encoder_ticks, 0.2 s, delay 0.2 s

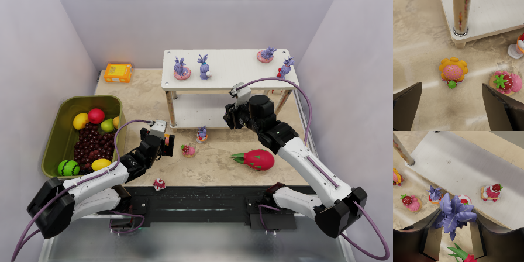R joints 31 61 57 -24 -2 -1, 291 -125 259, 74 48 -47, 54 -84 1, 37. L joints -44 58 21 6 -26 -15, 257 150 104, 86 -21 -47, -24 -97 0, 84. Camera -167 9 954, 49 -1 -87, -1 -100 1
2395,2741,2700,1780,2030,2036,37,1549,2707,2290,2115,1747,1882,84

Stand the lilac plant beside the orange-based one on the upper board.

2335,2853,3153,1379,2158,2119,0,1549,2707,2290,2115,1747,1882,84
